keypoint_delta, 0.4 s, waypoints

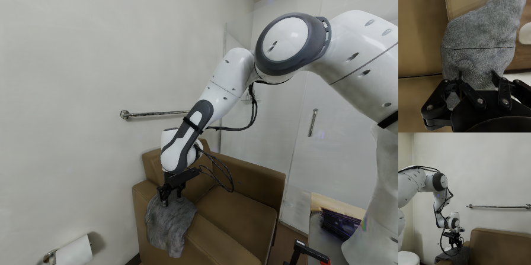R -115 440 511, -1 100 0, -70 0 -71, 68. Camera 396, 0 21 98, 100 -2 0

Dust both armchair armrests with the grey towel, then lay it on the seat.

R475454517479501464521501534
